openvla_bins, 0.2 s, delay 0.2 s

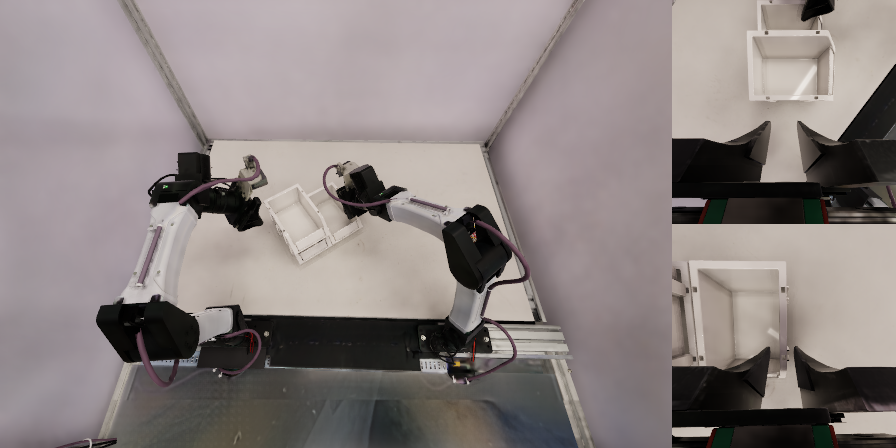R 48 -56 920, -38 -13 92, 83 -49 27, 37. L -214 -25 759, 60 2 80, 55 71 -43, 44. Camera 842, -1 -50 -87

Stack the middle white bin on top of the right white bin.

128 130 131 128 128 128 85 128 128 128 128 128 128 127
